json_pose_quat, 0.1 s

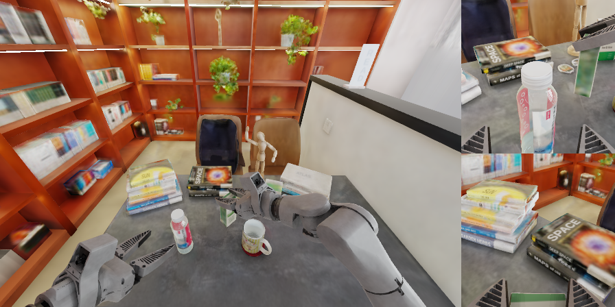R 328 42 173, 63 60 -50, 69 -72 1, 58. L 157 228 171, 78 -36 -50, -42 -91 0, 85. Base. Camera -113 25 649, 84 -1 -55, 0 -100 0
{"right": {"position": [0.328, 0.042, 0.173], "rotation": [0.183, -0.803, -0.324, -0.465], "gripper": 0.058}, "left": {"position": [0.157, 0.228, 0.171], "rotation": [0.108, 0.846, -0.188, 0.488], "gripper": 0.085}, "base": [0.000, 0.000, 0.000]}

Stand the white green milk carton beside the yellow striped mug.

{"right": {"position": [0.303, 0.058, 0.171], "rotation": [0.198, -0.795, -0.343, -0.460], "gripper": 0.052}, "left": {"gripper": 0.086}}
